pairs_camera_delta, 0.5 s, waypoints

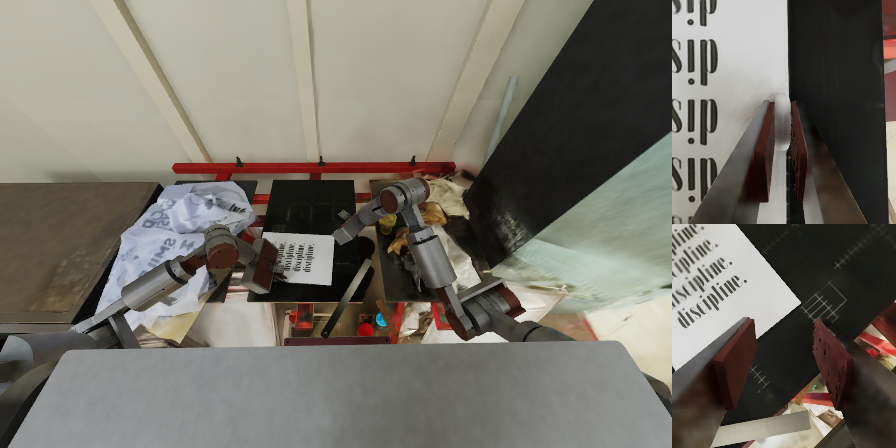R 25 23 796, -35 26 90, 68 -60 43, 34. L -191 197 811, 39 56 73, -6 81 -59, 8. Base. Head 0 54. Camera 795, -1 -58 -81

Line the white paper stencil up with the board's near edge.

R: position x=-87 y=-7 z=+41 rotation rx=-0.1 ry=-6.9 rz=-9.6 | L: position x=-35 y=-24 z=+15 rotation rx=+0.7 ry=+13.9 rz=+19.7 grip=-8 | base forward=+0 left=+0 turn_left=+0.2
